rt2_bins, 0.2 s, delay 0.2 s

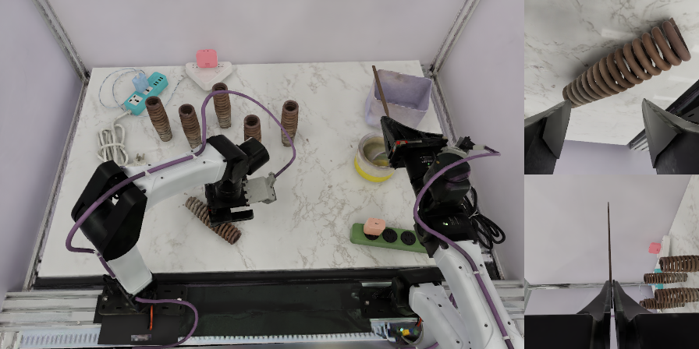R 304 -237 301, 100 9 -1, -1 0 -100, 3. L 207 147 74, 3 10 -99, -98 -21 -5, 75. Camera -184 15 936, 49 1 -87, 2 -100 -1

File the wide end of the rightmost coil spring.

0 128 128 128 128 128 128 255 131 131 127 124 135 200 29
